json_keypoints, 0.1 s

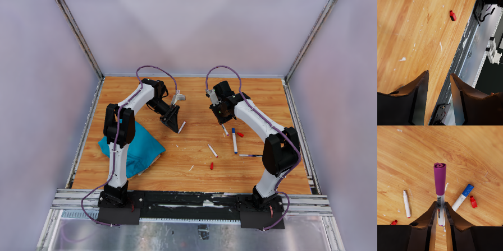R 349 -141 121, 38 17 -91, 53 -85 6, 9. L 302 71 121, -37 -74 -57, -49 -37 79, 32. Camera -178 -12 970, 51 3 -86, 3 -100 -1
{"right": {"points": [303.9, -160.6, 230.2, 341.6, -128.3, 120.0, 356.9, -152.9, 121.9]}, "left": {"points": [346.8, 159.6, 189.0, 289.6, 62.0, 141.4, 314.8, 80.8, 100.5]}}

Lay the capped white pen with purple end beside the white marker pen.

{"right": {"points": [313.6, -199.3, 228.1, 347.4, -181.3, 113.9, 348.9, -201.2, 113.0]}, "left": {"points": [342.8, 150.9, 188.4, 278.6, 61.3, 134.1, 308.0, 79.7, 94.5]}}
